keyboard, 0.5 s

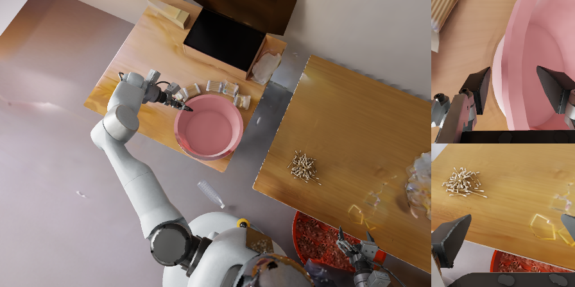R 508 1118 -44, 15 60 79, 98 0 -18, 98. L -134 1234 486, 67 74 -5, 60 -58 -55, 54. Camera 1314, -1 97 25, 100 1 0

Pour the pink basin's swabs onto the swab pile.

L> a44 r86 w3
